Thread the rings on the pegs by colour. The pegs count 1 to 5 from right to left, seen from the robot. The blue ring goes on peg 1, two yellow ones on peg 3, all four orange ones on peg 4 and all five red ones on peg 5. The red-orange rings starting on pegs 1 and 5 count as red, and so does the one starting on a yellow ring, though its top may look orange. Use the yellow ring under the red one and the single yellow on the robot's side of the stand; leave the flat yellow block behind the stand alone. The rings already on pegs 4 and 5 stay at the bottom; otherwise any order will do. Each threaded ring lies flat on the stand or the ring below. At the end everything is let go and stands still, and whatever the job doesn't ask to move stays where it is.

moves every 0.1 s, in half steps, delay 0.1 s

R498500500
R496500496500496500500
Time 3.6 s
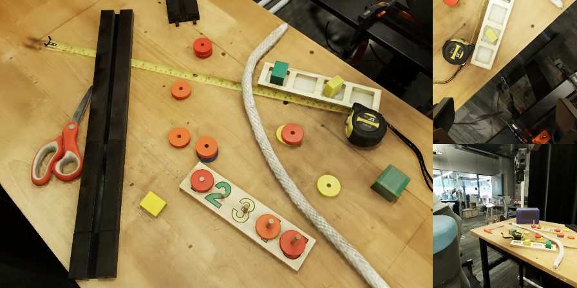C564 R561561352502600500499500600085

R491502493498490498500
R485504489496484496500
R479506484496480496500
R476506480494476495500
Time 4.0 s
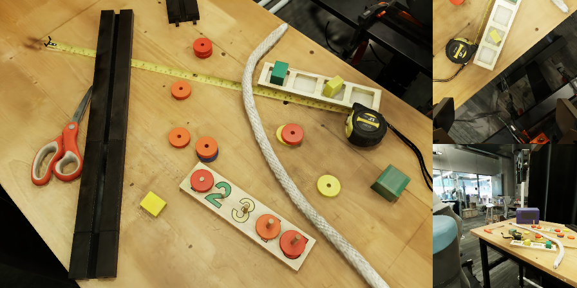C564 R559561350503600499492501600085

R470508475494472495500
R464508473493468493500
R460512470493464493500
R457514468489460493500
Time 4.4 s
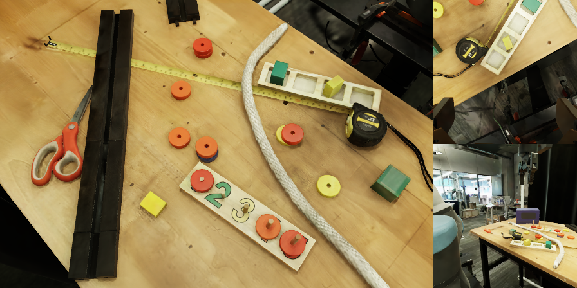C564 R553562346507600496474506596085

R455516466489456493500
R449518463487454493500
R447522461487452493500
R443526459482452494500
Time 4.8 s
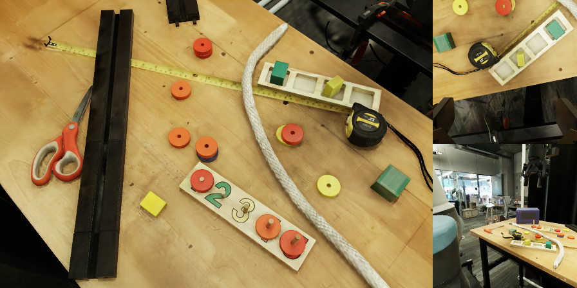C564 R545565339513599491449514585085

R441528459482450494500
R439532459480448496500
R440536457480446496500
R440538457478446498500
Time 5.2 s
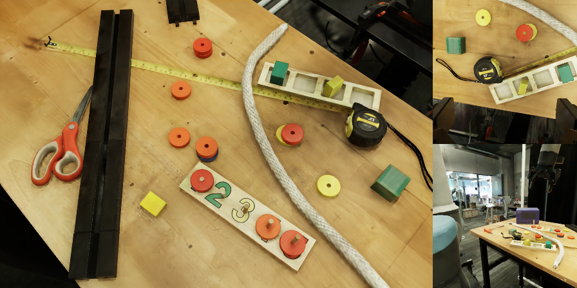C564 R533571331520597484423526558085

R438542456476448498500
R437546458476448500500
R435550458474448500500
R437550458474448502500
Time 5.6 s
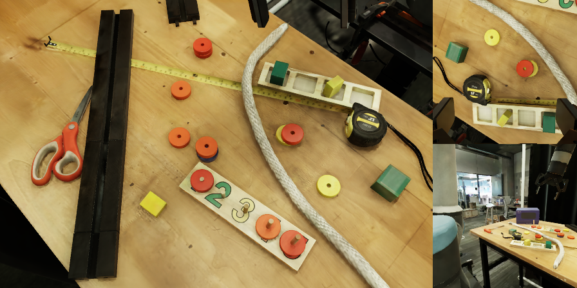C564 R523577324526594478410532529085

R439554459472448502500
R441556461472450504500
R443558463472452504500
R447558465473456506500
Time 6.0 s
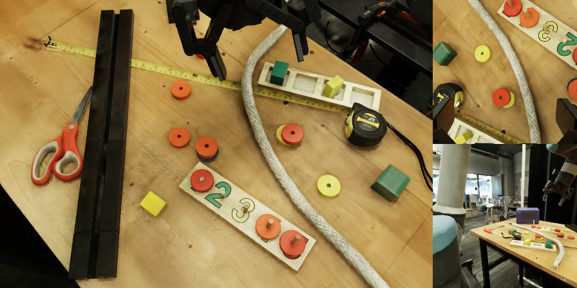C564 R512587316533590472405532492085

R449560467473458506500
R450560470473460508500
R454558472473462506500
R458556474473464508500
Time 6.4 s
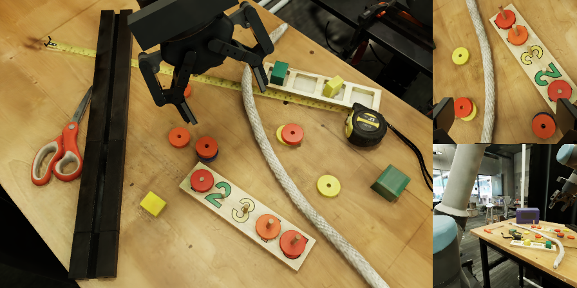C564 R503597310537586466410524462085

R462556477475466506500
R466554479477470506500
R470550481479474506500
R473544484481478506500
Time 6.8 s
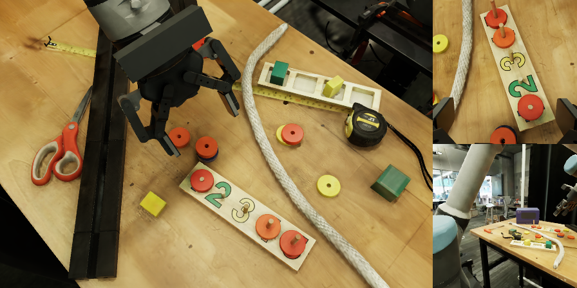C564 R495608305541582461421511440085

R477540486483480507500
R481534488486482505500
R487528493488486503500
R488522495492490501500
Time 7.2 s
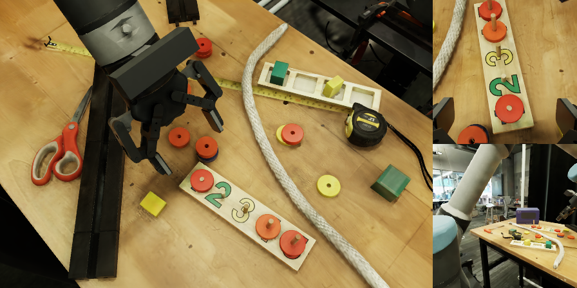C564 R492613302543580458428502430085

R494516497496496500500
R498508500
R500504500
R502504502
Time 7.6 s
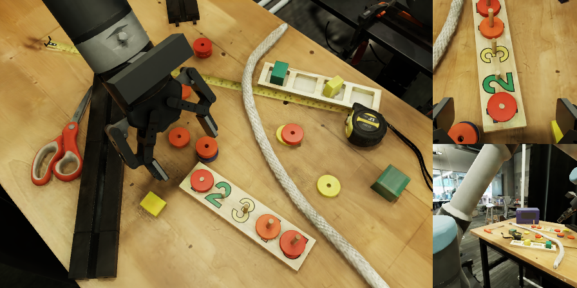C564 R491615302544579457430500429085

R502504502
R502504502
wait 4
R502512500500500500461
R504524498500498500461
R504530498500498500464
R504528498500498500479
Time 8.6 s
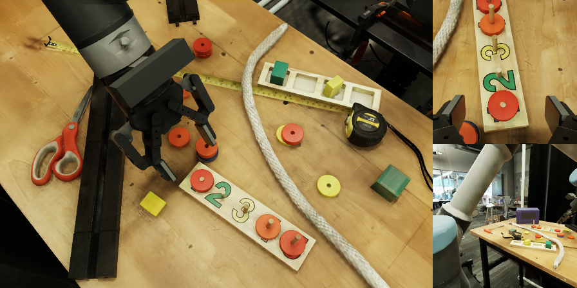C564 R491618302544579457430500428053

R506524499500500500493
R506522499
R506520497
R504518496
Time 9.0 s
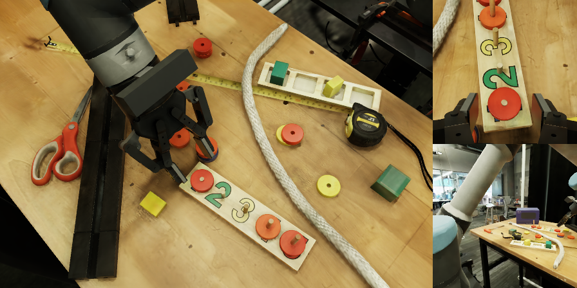C564 R491622302544579457430500429046

R504518496
R504516496
R504516496
R504510496
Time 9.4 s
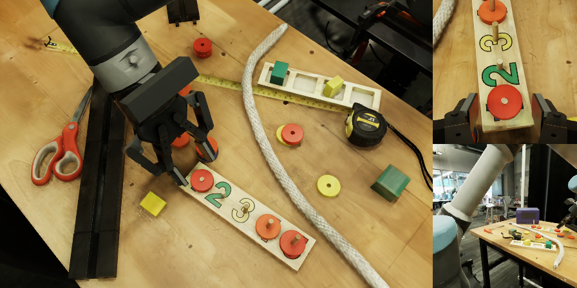C564 R492624301544579457430500429046

R506508497
R506508495
R507508493
R507508493
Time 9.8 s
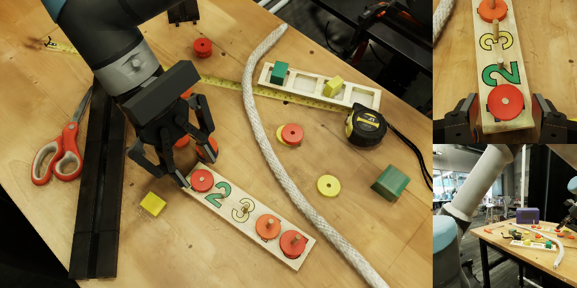C564 R492626301544579457430500429046

R506508495
R506508495
R506506495
R506506495
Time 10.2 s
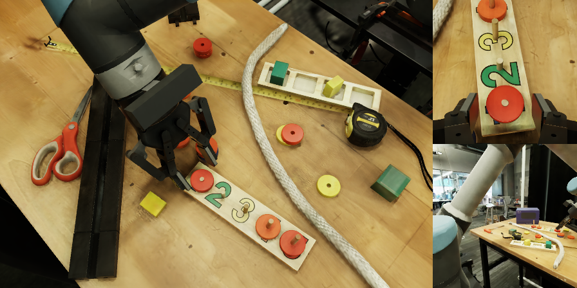C564 R493627301544579457430500429046

R506506495
R506506495
R506506495
R506506495
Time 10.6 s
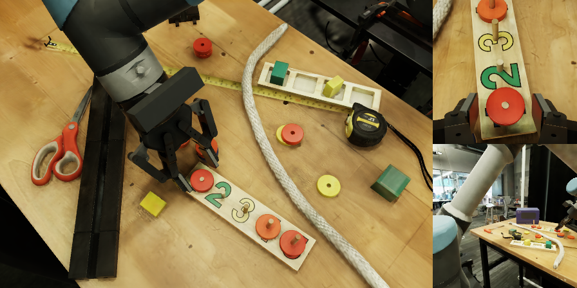C564 R493627300544579457430500429046

R506506495
R506508495
R506508495
R505506494
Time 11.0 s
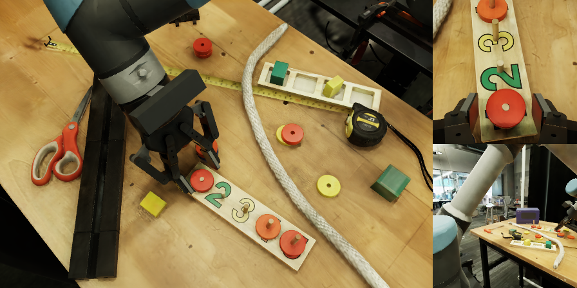C564 R494628300544579457430500429046

R505504494
R504502496
R502502496
R502502496
R502500496
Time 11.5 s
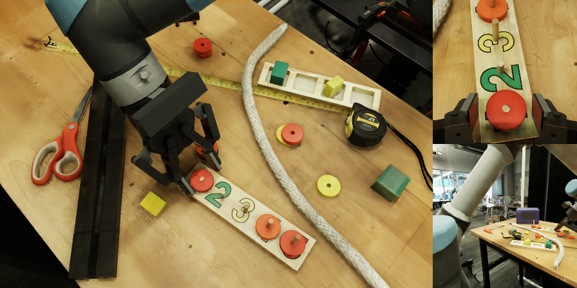C564 R494629300544579457430500429046

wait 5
R498496500
R498496500
hold
hold
hold
R500498500500500500474
